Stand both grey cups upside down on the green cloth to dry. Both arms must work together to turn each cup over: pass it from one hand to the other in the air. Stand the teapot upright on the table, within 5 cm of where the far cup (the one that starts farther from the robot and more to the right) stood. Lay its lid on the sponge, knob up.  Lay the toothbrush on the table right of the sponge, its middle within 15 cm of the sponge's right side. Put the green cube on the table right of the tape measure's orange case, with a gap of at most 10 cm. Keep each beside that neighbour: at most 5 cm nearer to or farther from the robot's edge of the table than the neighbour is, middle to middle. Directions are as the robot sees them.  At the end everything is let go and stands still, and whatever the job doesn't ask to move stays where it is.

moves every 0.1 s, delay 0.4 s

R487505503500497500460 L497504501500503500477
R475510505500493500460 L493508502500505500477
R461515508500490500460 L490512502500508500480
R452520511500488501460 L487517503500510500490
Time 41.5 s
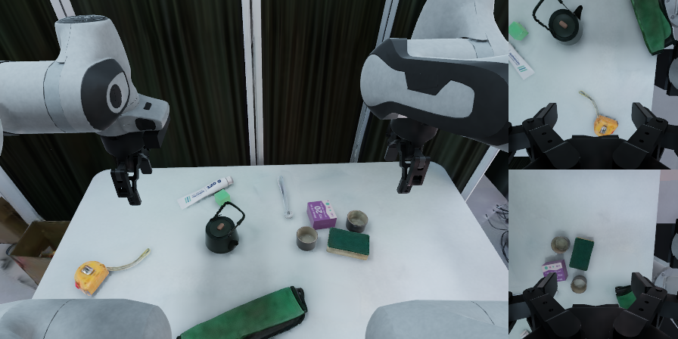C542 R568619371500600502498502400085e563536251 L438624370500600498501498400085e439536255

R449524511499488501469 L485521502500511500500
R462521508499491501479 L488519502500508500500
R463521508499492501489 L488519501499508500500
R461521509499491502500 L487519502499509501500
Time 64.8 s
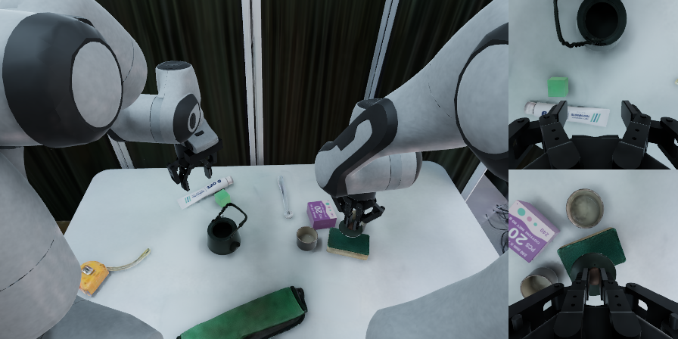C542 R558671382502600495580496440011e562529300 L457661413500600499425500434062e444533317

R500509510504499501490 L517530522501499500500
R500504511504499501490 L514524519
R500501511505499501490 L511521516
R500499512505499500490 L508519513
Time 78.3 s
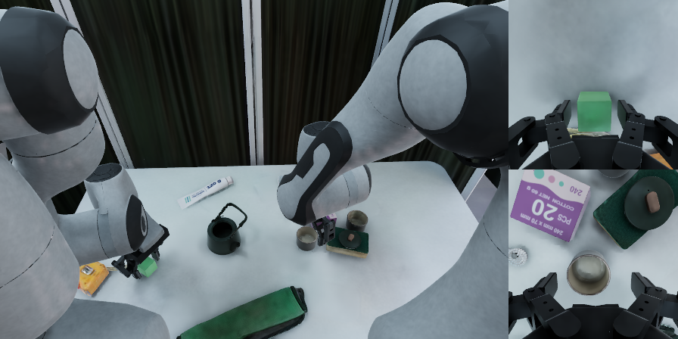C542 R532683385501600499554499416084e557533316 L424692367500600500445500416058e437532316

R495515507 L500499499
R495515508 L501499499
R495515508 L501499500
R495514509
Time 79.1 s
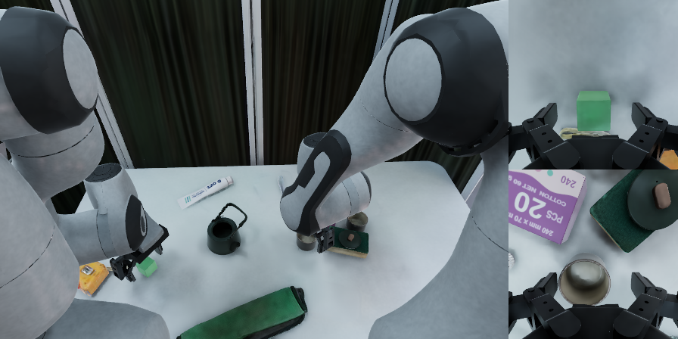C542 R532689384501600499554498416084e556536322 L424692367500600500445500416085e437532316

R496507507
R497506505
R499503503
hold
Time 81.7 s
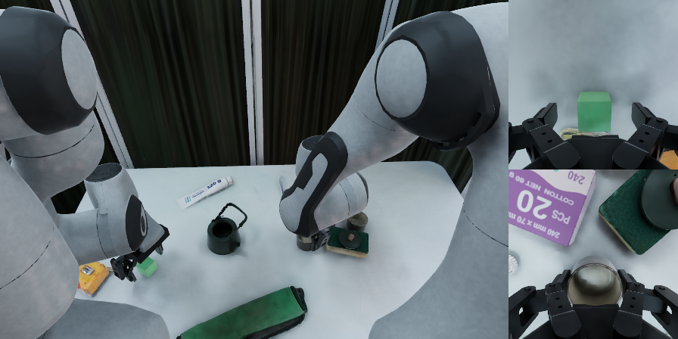C542 R531692386500600500553500415053e556538326 L424692367500600500445500416085e437532316

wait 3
R500488500500500502490 L500486500499498498500
R499476500501500504490 L500472500497497497500
R498468500501499512490 L503457503494492492500
R499463498502497518490 L507446508491488488500
R500463496502496522490 L515445515489486484500
R500464495503494524490 L521448521488484483500
R497465495503494526490 L529459527487484482500
R492465496504493526490 L534470531486484483500
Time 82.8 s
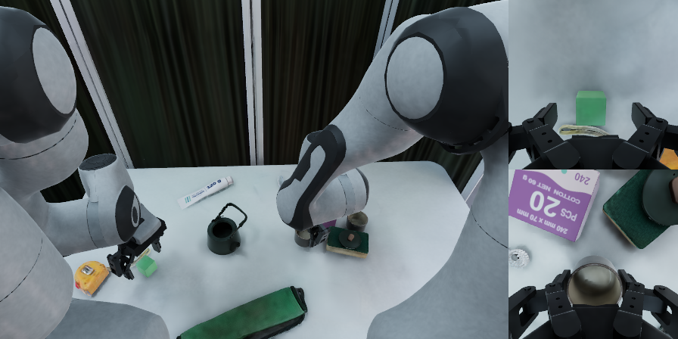C542 R529687387493600501552505414053e557535321 L424686365504600493449497414085e435530307

R491473498503494520490 L527484527489488488500
R488473499504495520490 L529490525488488489500
R485473499504495522490 L532492523486487487500
R486477500503496519490 L526495520489489489500
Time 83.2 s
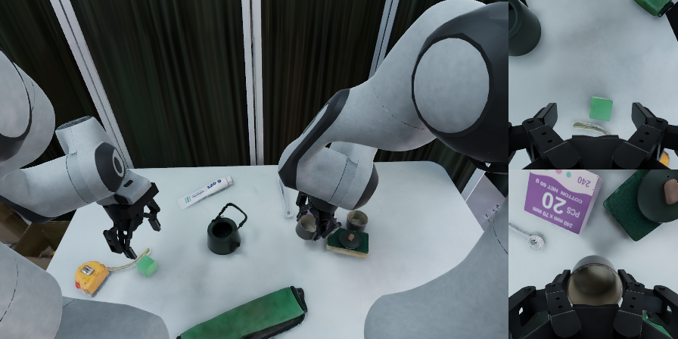C542 R530679386474596502551516415053e559532313 L428671369521597485460494409085e432528296

R488474502504496520490 L529493520488489489500
R486472502505496522490 L534490518487487488500
R487475504504497520490 L529492516489489490500
R487473505505497521490 L532491515489489489500
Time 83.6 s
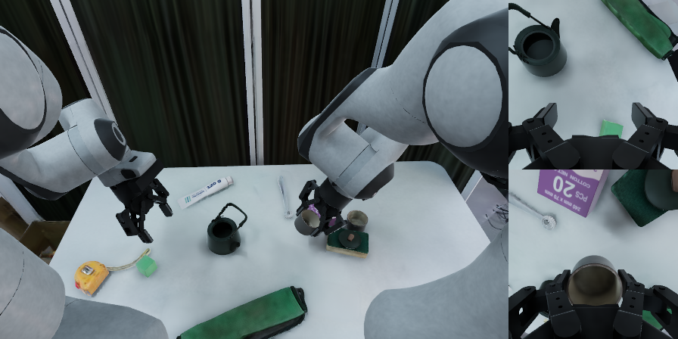C542 R528672385455589502550527418053e559530306 L438663374537590478470488405085e433529300

R486470505505497523490 L536488514488487487500
R486474506505497520490 L530492512490489489500
R486471508506497521490 L533490511489488488500
R485469508506497523490 L537488511488487487500
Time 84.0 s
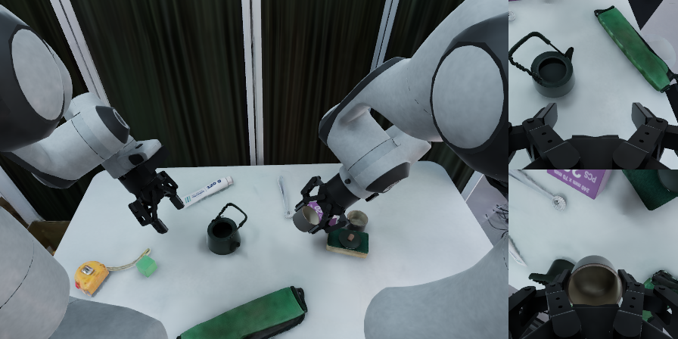C542 R527666383439579502546537419053e560529303 L448658377551581472479480404085e434529306

R486472509506498520490 L531491510490489489500
R487471510506498522490 L534490510489489489500
R486469510506498524490 L538488509488487488500
R488474511506499521490 L532492510490489490500
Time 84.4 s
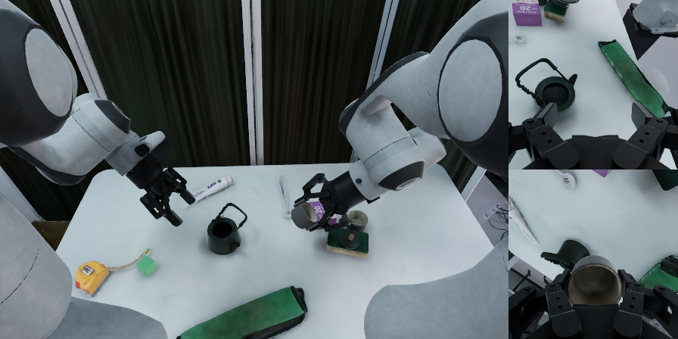C542 R524660381426567500541546421053e561529302 L457653378564571470487471405085e435530308

R489474512506499522490 L534491509489488489500
R488473512506499524490 L538490508487487487500
R489476512506499521490 L532493507489489489500
R489475513506499522490 L535494506489488489500
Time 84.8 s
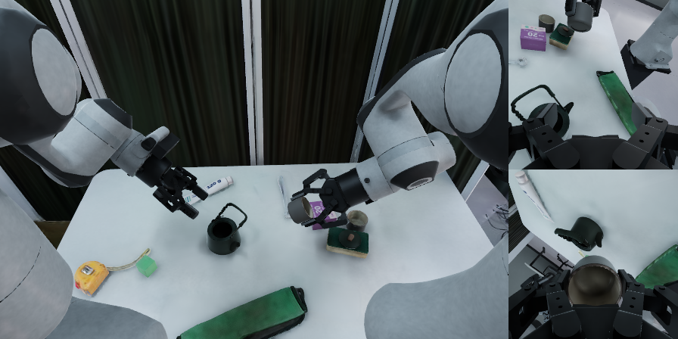C542 R521653380415553500534554423053e563529303 L467647378575559470493462408085e435530309

R489472513506499525490 L539493505488486488500
R490476514506499521490 L533496505490488490500
R491476515506500522490 L536496504489488489500
R491474515506500523490 L539495504487486487500
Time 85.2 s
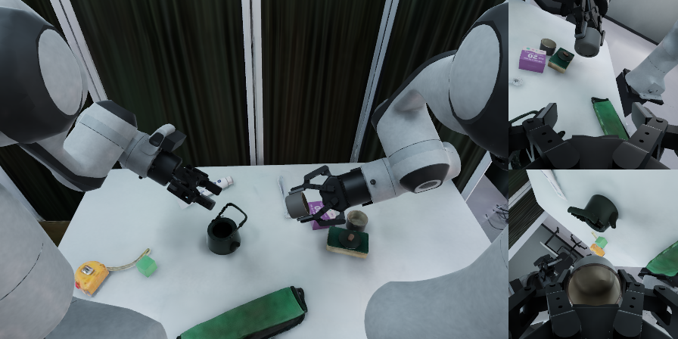C542 R519648379408539499526560424053e565530305 L476642379583548472496454411085e436530310

R493477515506500520490 L532497505489488489500
R495480515506501518490 L536500504488487489500
R496482515506501516490 L540500506487486488500
R497484515505502514490 L533502506489488490500
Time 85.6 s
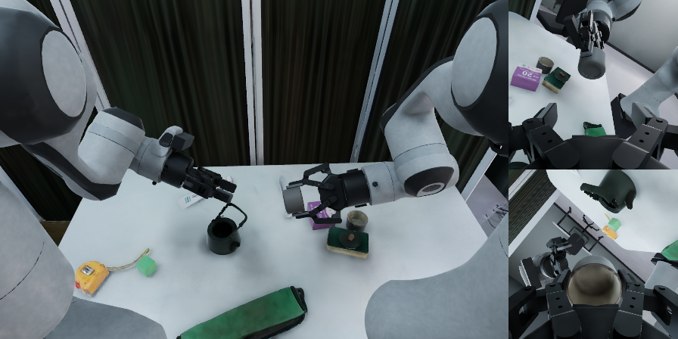C542 R516642378402521496516565426053e568531310 L487637379592533477500444417085e437531311

R498487516505502510490 L534506505491491493500
R499490516505502508490 L532508506494492495500
R500490516505503507490 L531509507495493497500
R500491515504503506490 L529510507496494498500
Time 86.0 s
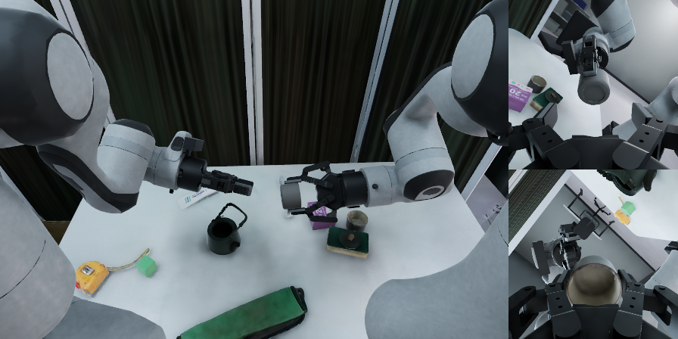C542 R514637377400508495509567427053e570532314 L498633379597519485500435424085e438531312

R500491515504503506490 L523512508496494499500
R501493513503502505490 L518513509497495501500
R501496509502501503490 L515515509498495502500
R501499505 L513515509499495503500
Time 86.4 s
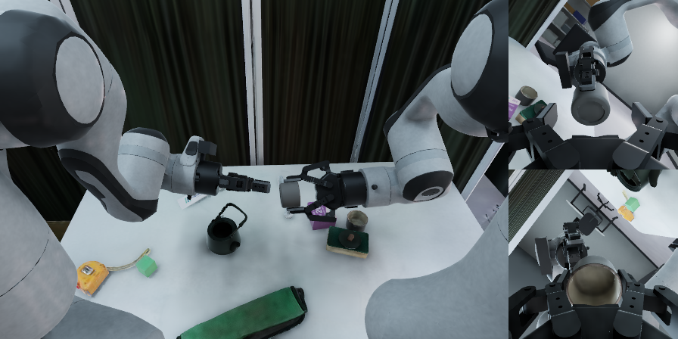C542 R514637378400505495507568427053e571533316 L507632379599511488499431427085e440531313

L513515509499495503500
L513515509499496503500
L513514509499496503500
R499499498 L511514509499496503500
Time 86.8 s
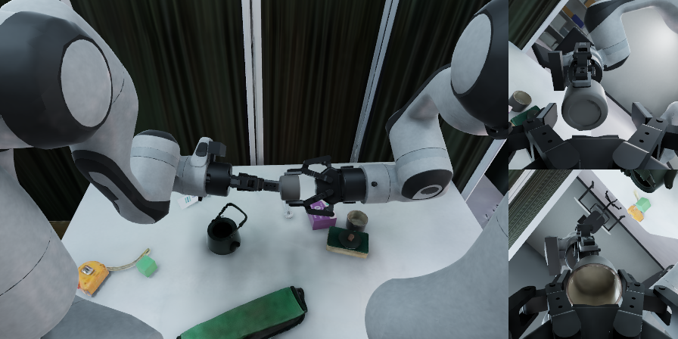C542 R514635381400500497503570429053e572534317 L512631378599509489498430429085e442531314

L509514510499496502500
L507514510499496502500
L505514510499496502500
L504514510499496503500
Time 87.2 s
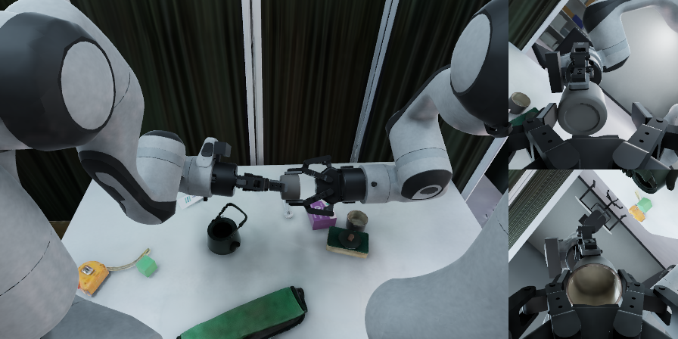C542 R514635382400500497502570429053e573534319 L515631378599509489499430428085e443531313

L504514510499496503500
L504514510499496503500
L504512508499497502500
L502509506
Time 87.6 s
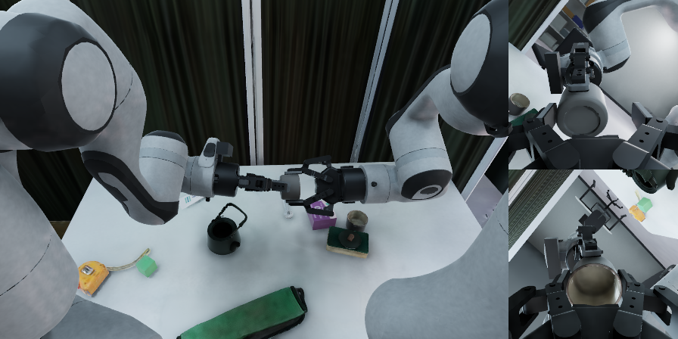C542 R514635382400500497502570429053e573534318 L516631378599509490499430429085e443531314

L501505504
L500502503
L499500502
hold
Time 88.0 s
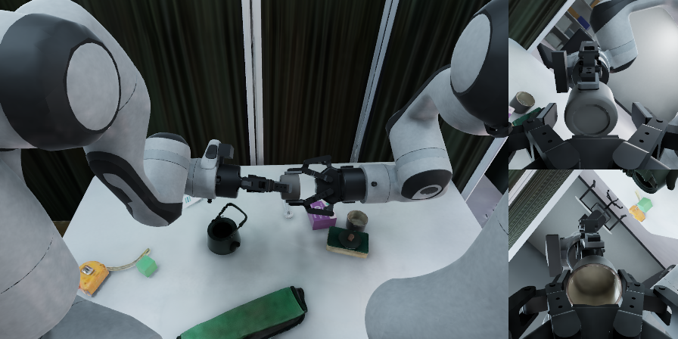C542 R514635382400500497502570429053e573534318 L517634380599510492502429429085e443532314

hold
hold
hold
hold
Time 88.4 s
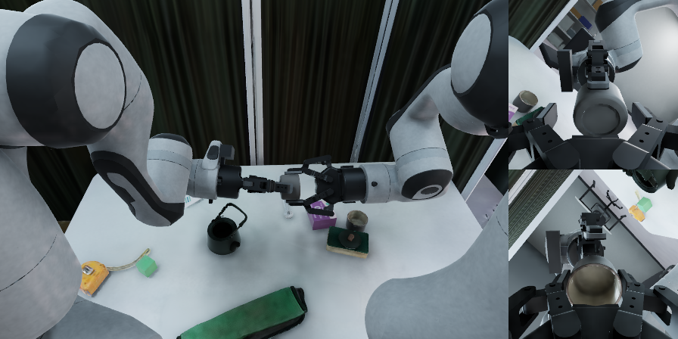C542 R514634381400500497502571429053e572534318 L518635381599511493503429430085e444532316

L499499499501500500460
L499499499501500500460
L499499499500500500460
L499499499500500500460
L499500499500500500460
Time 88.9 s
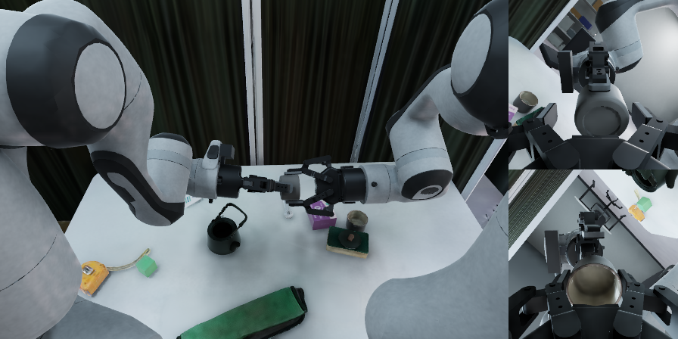C542 R514634381400500497502571429053e572534318 L518635381599511493503429430083e444532316

R497496497 L499500499500500500460
R497496497 L499500499500500500460
R497496497 L499500499500500500460
R497496497
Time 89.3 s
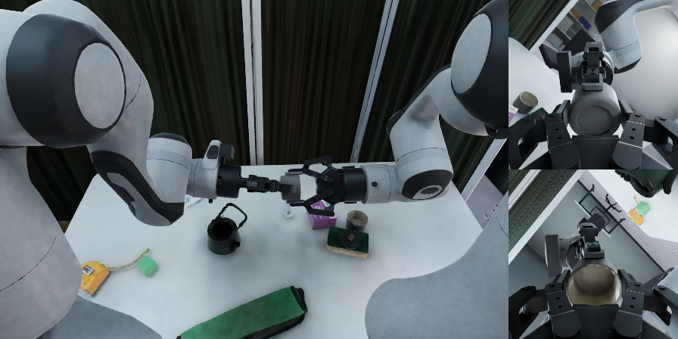C542 R515636382400502498503570429053e572534318 L517635381599511493502429429054e444532316

R498496497
R498496497
R498497498
R498497498
R499497498
R499498498
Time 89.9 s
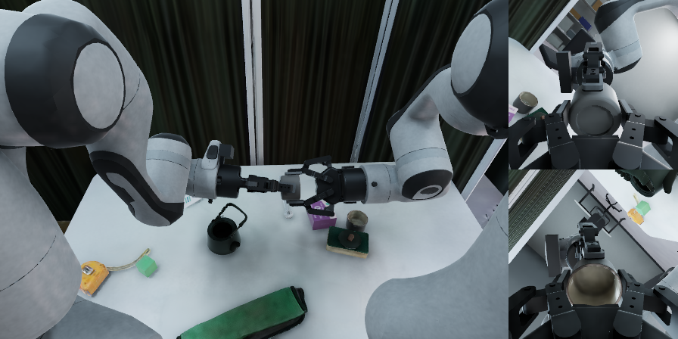C542 R515635382400502498502570429053e572534318 L517635381599510493502429429054e444532316

R499498498 L501502500
R499499498 L501503500
L501503500
L501503500
L501503500
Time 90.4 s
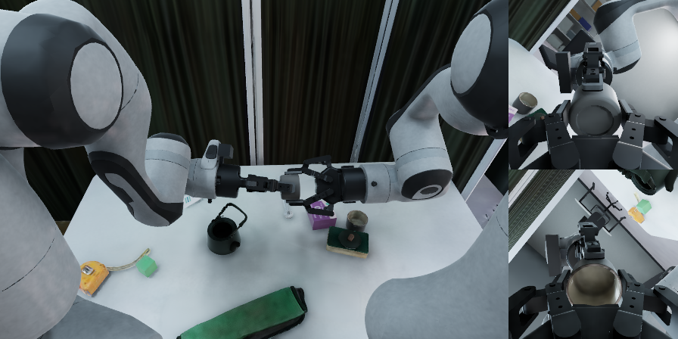C542 R514635382400501498502570429053e572534318 L517634381599510493502429429054e444532315

L501504500
L501504500
L501504500
L501504500
L501504500
R500500499500499501531 L501504500
R500500499500499501531 L501504500
R500500499500499501531 L502504500
R504508503500501497523 L502503500
R508512506500503496514 L502502500
R509512507500503496506
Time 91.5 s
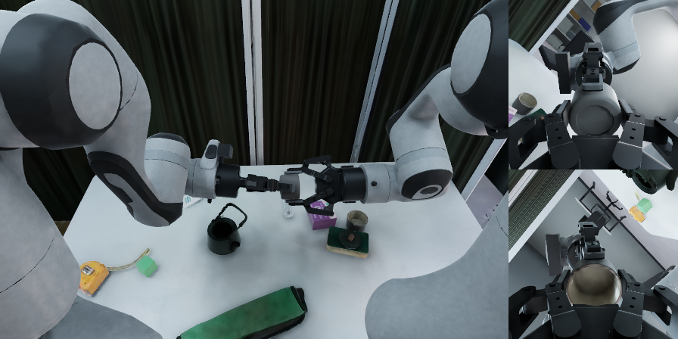C542 R514635382400500497502570429053e572534318 L517634381599510493502429429054e444532315

R509510506500503496500
R507507504500502498500 L501499502
R504505503 L501499501
R502503501
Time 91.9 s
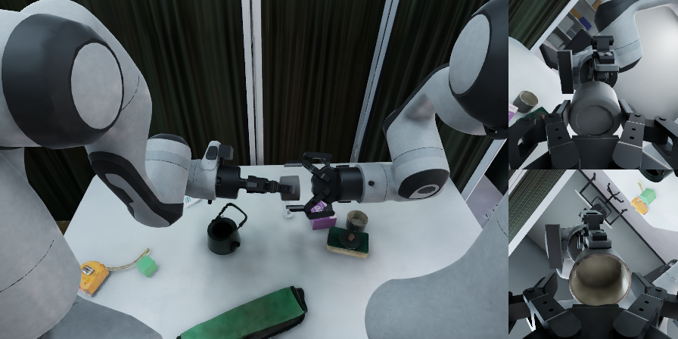C542 R512632380400497495502570429084e572534318 L517635380599511493503429430054e444532315

hold
hold
hold
hold
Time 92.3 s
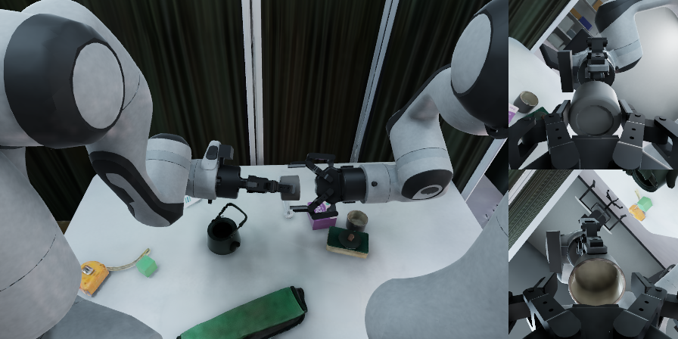C542 R514634381400500497502570429084e572534318 L517635381599511493503429429054e444532316

hold
R511499501501500498500 L487498501500501502490
R524499501501500497500 L473497503500501504490
R534501502500501490500 L462498500500501513490
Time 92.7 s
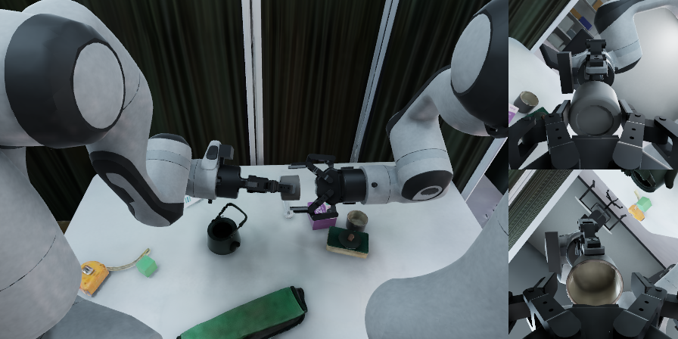C542 R514635381400500497502570428084e573534318 L517635381599511493503429429054e444532316

R539501502500502484500 L455499498500500520490
R538502504499502479500 L462501487500500525490
R535501504499502476500 L471502476500499527490
R532503505499502475500 L483507464500499528490
R530505505498502475500 L490512457500499529490
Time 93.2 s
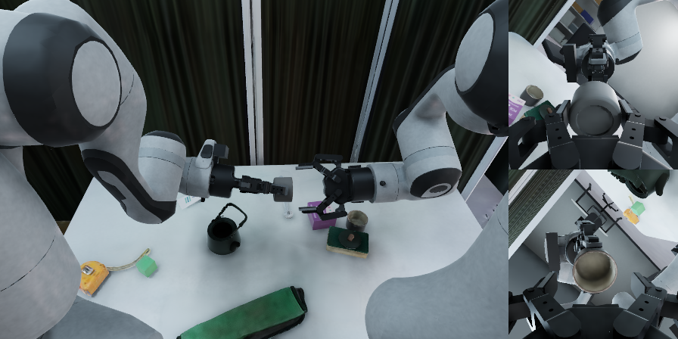C542 R521637382400505496506571429084e573534317 L512637381598517491506430429054e443532314

R529509506498502475500 L496515454500499529490
R529511507498502475500 L498516454501499529490
R528514508498503475500 L498517456501499529490
R526515509498503475500 L498518458502498529490
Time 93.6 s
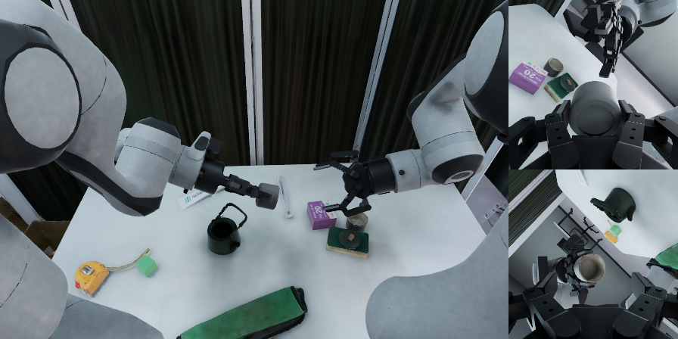C542 R531639384403524497519568430084e572532311 L504640379591539490521434428054e440529304

R523516510498502475500 L497519461502498530490
R521517510498502475500 L497520463502497530490
R520517511498502476500 L496521465503497530490
R520518511498503476500 L496522467503497529490
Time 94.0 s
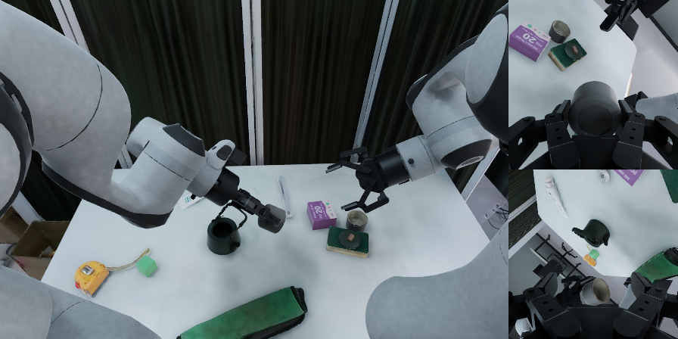C542 R543645388414551499537560429084e569530306 L507647366574566487538444427054e439528289

R521519511498503476500 L495524469504497529490
R521520511498503476500 L495525472504497529490
R520521510498503476500 L494527475504497529490
R519524510498503476500 L494530478504497529490
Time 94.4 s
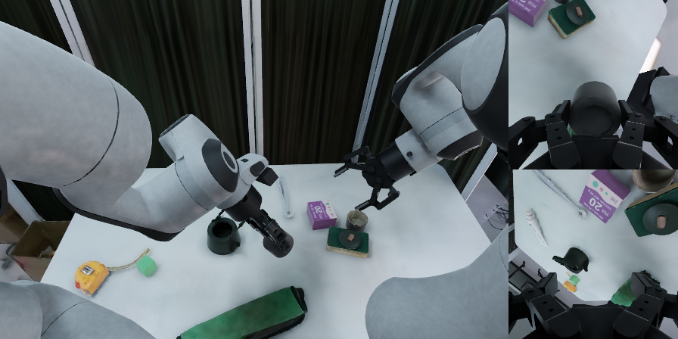C542 R550651391427569499549551429084e567530304 L509653357554583486550456426054e440528281

R517528509498503476500 L493534484504497529490
R516531508498504476500 L495536489503496528490
R513532505499504478500 L498540496502496522490
R510531503499504480500 L501541500501496516490
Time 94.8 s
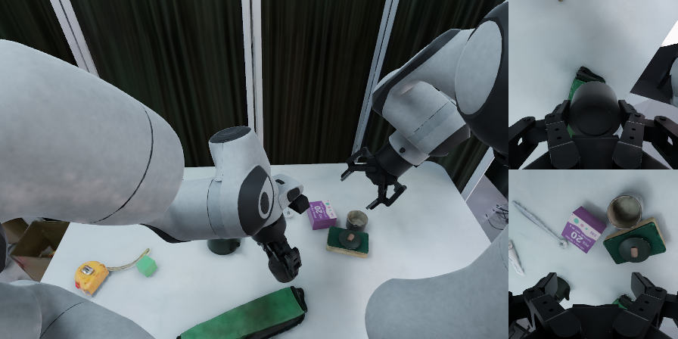C542 R559657396450586500560535428084e566530305 L511661345523596487559476423054e444529278

R507527500499504484500 L502539502500495510490
R505524499499504485500 L502536503499495505490
R503522498499504487500 L501531503499495502490
R502520497500504488500 L500525503499495500490
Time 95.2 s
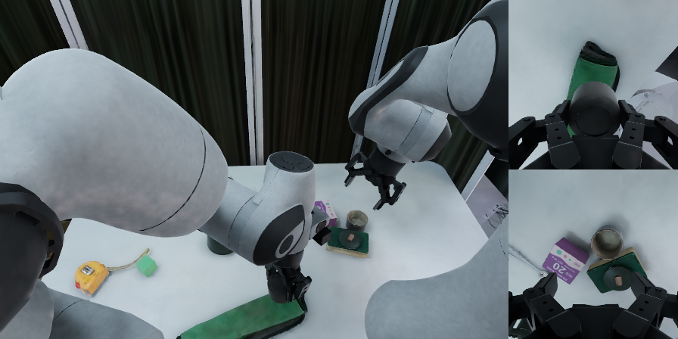C542 R565665400473596500567519428084e566531309 L510671339495599491562497422054e451529284

R500517496500504491500 L499520503499495500490
R500515495500504493500 L499514503500496500490
R500513495500504495500 L498510504501496500490
R501512495500504495500 L497508505501496500490
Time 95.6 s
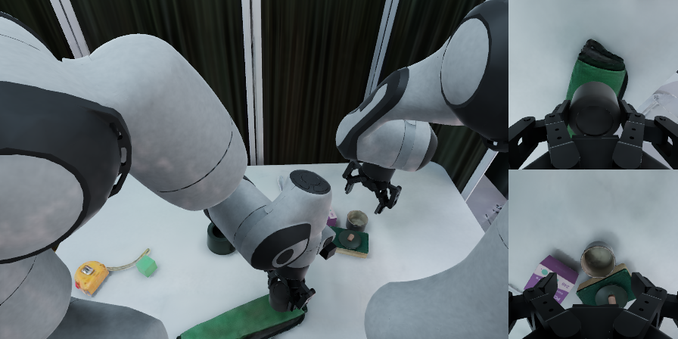C542 R568672401488599499569508428084e567532314 L510680339488599491562501422054e456530300

R501512494500504496500 L496507506501496500490
R500512494500504496500 L495507506501496500490
R500509495501503497500 L495506505501496501490
R500506495501503498500 L495504505501497501490
